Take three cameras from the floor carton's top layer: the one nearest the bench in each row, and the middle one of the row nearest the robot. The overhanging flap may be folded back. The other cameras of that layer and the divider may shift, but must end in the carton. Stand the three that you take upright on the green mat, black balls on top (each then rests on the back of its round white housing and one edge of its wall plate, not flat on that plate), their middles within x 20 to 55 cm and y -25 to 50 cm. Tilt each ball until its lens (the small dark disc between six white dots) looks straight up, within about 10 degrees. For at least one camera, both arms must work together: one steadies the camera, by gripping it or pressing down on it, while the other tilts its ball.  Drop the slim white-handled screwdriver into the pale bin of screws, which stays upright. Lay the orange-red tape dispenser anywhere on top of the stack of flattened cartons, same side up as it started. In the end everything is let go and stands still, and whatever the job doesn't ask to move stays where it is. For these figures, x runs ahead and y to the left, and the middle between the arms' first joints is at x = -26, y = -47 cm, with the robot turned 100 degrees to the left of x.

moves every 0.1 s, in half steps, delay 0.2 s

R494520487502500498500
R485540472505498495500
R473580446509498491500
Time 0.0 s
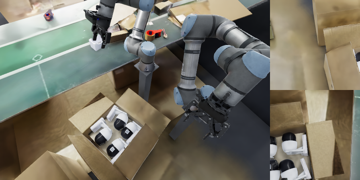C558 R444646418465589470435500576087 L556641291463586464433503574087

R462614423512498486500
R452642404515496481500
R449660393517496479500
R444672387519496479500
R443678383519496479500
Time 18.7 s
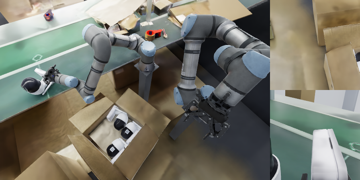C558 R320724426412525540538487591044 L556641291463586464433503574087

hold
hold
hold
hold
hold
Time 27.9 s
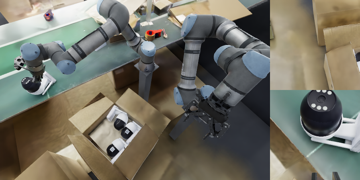C558 R348690389461591514512490599021 L556641291463586464433503574087

R728532472512426462500
R726542472512426462500
R721562475511428464500
R713580479511430464500
R698608483509436466500
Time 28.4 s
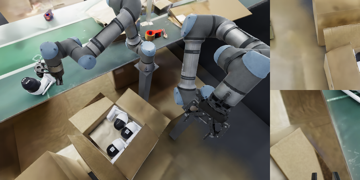C558 R381694384476597507472486595021 L556641291463586464433503574087

R686630487509440468500
R663654493508446472509
R645670495508452476509
R624686501507458479509
R606698504505462481509
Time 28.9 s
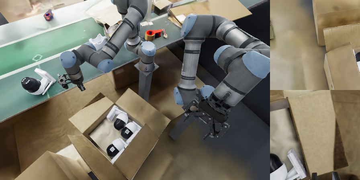C558 R410711382491599506441490580021 L556641291463586464433503574087

R594710505505466483500
R584714507506470485500
R580716508506472485507
R578716510506472485507
R578718510504472485507
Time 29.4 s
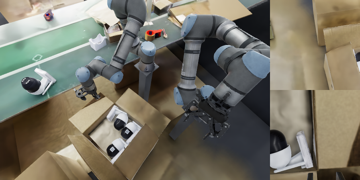C558 R426740382499600508425494566030 L556641291463586464433503574087

R578718510504472485507
R577716510504472485500
R575712511504472487500
R566686510504476487500
R556660509504480489500
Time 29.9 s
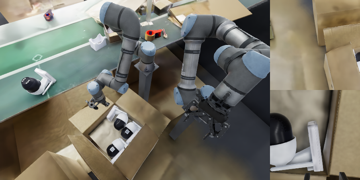C558 R437772383505599511416499555037 L556641291463586464433503574087

R539610506503486493500
R527570504501492496500
R515540504
R509520503
R504512501
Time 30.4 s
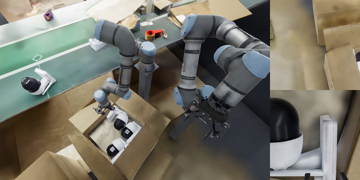C558 R445793384509599513412502547037 L556641291463586464433503574087

R504506501
R502504500
hold
hold
hold
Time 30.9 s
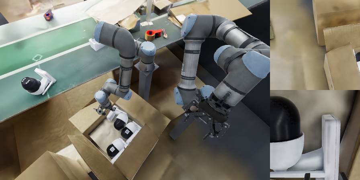C558 R446796384509599513411502546037 L556641291463586464433503574087

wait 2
R494514501506500497500
R488530502511500494500
R481558505520500489500
R471580509528500485500
R469594509530500485500
R469602509530500485500
R477600508522500488500
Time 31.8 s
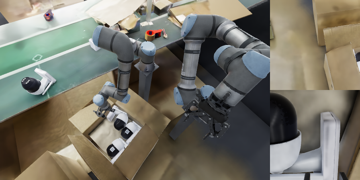C558 R444801384513597520411502546037 L556641291463586464433503574087

R485594506515500492500
R491582506508500497500
R496570503
R496562503
R498558500
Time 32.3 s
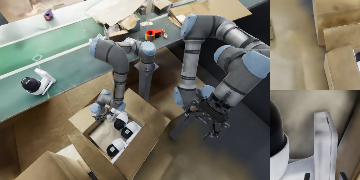C558 R441816385518593531411502546037 L556641291463586464433503574087

R498556500
R498556500
R498556500
R498556500
R498542500
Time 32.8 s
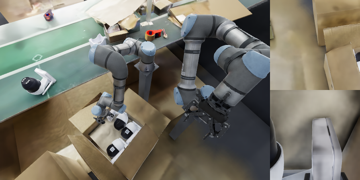C558 R441824385518593531411502546037 L556641291463586464433503574087

R498530500
R498518500
R498510500
R498504500500500500462
R498502500500500500462
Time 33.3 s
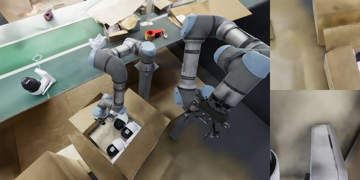C558 R441830385518593531411502546037 L556641291463586464433503574087

R498500500500500500462
hold
R500500502500500500475
R500500502500500500475
R500500500500500500475
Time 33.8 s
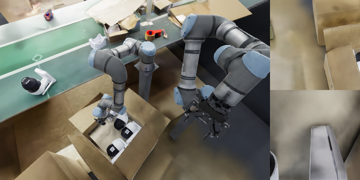C558 R441831385518593531411502546025 L556641291463586464433503574087

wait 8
R500484500
R500468500
R500428502
R500390500
R500346498
R500314498
R498292498499504504490
R496278501496506511490
